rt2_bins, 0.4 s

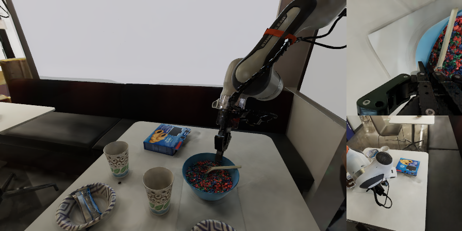R 478 14 79, -2 41 -91, -1 91 41, 5. Camera 330 500 461, 53 -74 -41, -82 -58 -1

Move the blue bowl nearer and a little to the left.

0 113 131 116 128 128 128 254
